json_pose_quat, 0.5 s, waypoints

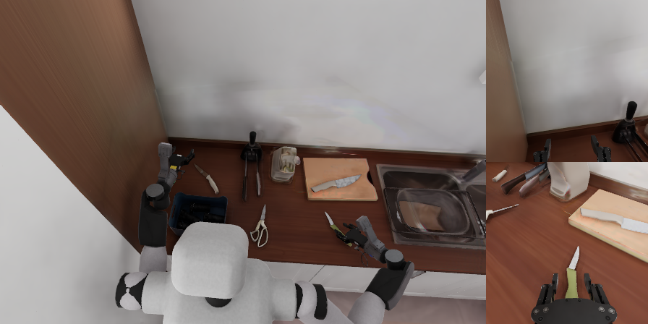R 361 -485 61, 67 48 -56, 59 -80 2, 45. L 574 218 280, 96 -14 -24, -15 -99 1, 70. Camera -134 -42 1257, 56 0 -83, 5 -100 3
{"right": {"position": [0.361, -0.485, 0.061], "rotation": [0.136, -0.838, -0.282, -0.446], "gripper": 0.045}, "left": {"position": [0.574, 0.218, 0.280], "rotation": [0.047, 0.786, -0.056, 0.614], "gripper": 0.070}}

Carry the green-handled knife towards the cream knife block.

{"right": {"position": [0.331, -0.513, 0.050], "rotation": [0.138, -0.841, -0.279, -0.443], "gripper": 0.044}}
